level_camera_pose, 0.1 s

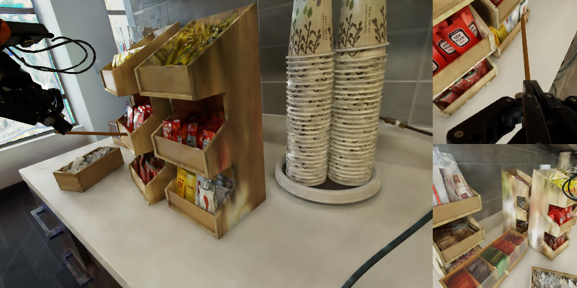R -312 106 432, 65 75 -12, -18 0 -98, 4. Camera 329, -5 38 92, 99 12 0
R422527358565575488482500402004

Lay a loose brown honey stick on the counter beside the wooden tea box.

R423536358564576489483500401000
